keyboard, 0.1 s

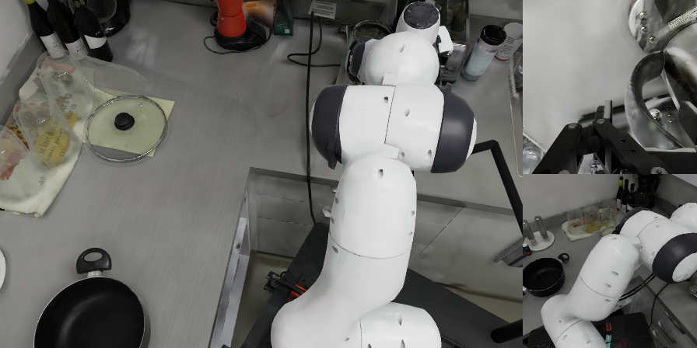R 388 943 819, 20 93 31, -84 0 55, 64. Camera 1142, 0 87 49, 100 0 0

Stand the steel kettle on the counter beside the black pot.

> d3 f6 w4 i1 x8
